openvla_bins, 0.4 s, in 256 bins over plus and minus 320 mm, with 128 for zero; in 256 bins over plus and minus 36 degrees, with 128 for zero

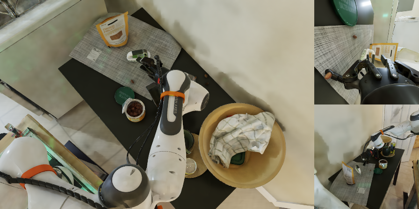R -69 -177 1131, -72 -48 51, -26 -50 -83, 48. Camera 1104, 0 -30 -95

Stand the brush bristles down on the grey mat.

128 128 128 128 128 128 138
